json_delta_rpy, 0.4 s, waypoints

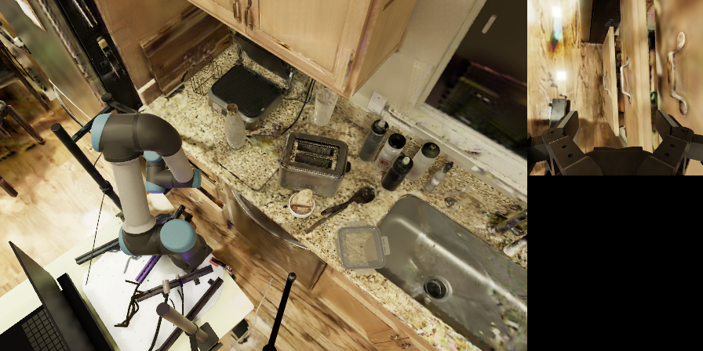R 234 389 -82, 22 21 -95, 98 -4 21, 85. Camera -110 -497 1435, 35 30 -89, 65 -76 0

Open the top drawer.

{"arm": {"position": {"x": 36.8, "y": 34.6, "z": -31.0}, "rotation": {"roll": -4.9, "pitch": -14.8, "yaw": 1.1}}}
